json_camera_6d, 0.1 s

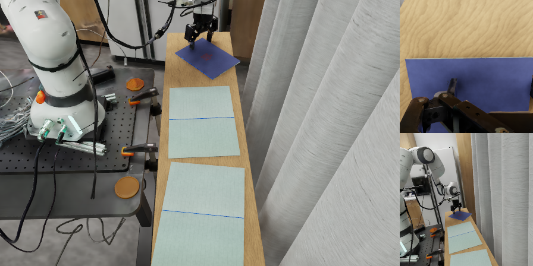R 2 -352 1191, -8 66 74, 75 -45 49, 87. Camera 748, 0 -62 -79
{"arm": {"position": [0.002, -0.352, 1.191], "rotation": [-0.657, -0.597, 0.461, 0.749, -0.451, 0.485], "gripper": 0.087}}

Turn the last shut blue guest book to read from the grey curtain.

{"arm": {"position": [-0.003, -0.348, 1.187], "rotation": [-0.701, -0.562, 0.438, 0.710, -0.494, 0.502], "gripper": 0.087}}
